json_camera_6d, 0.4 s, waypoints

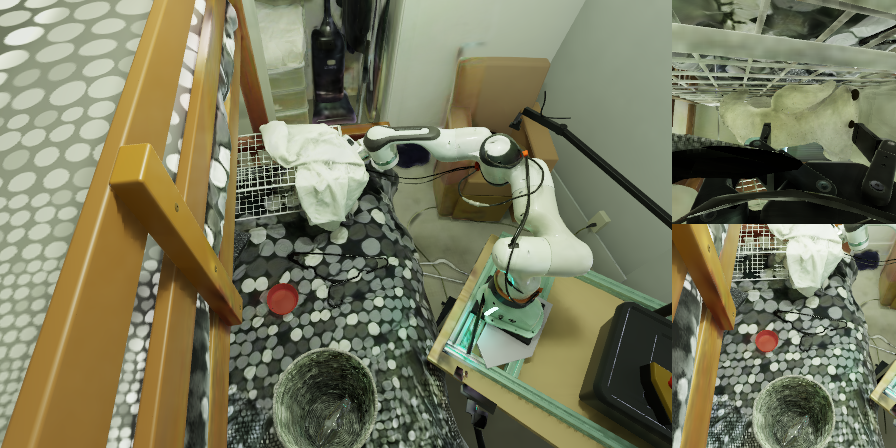R -73 -176 1381, -84 54 11, 44 78 -45, 88. Camera 1279, 0 -55 -83
{"arm": {"position": [-0.073, -0.176, 1.381], "rotation": [0.326, 0.330, 0.886, 0.439, 0.777, -0.451], "gripper": 0.088}}

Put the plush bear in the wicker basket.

{"arm": {"position": [-0.080, -0.176, 1.386], "rotation": [0.318, 0.343, 0.884, 0.441, 0.772, -0.458], "gripper": 0.088}}
